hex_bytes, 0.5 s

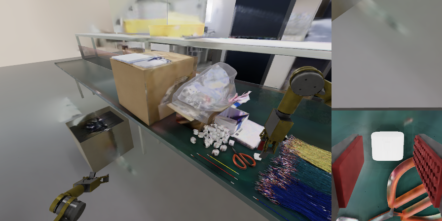R 428 486 422, -2 100 1, -35 0 -94, 39. L -426 807 515, -1 67 74, 100 -1 2, 83. Base. Camera 533, -1 53 85, 100 1 0

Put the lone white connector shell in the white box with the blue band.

7E37E28F07F984A79B8A7800800800800800800000800800805
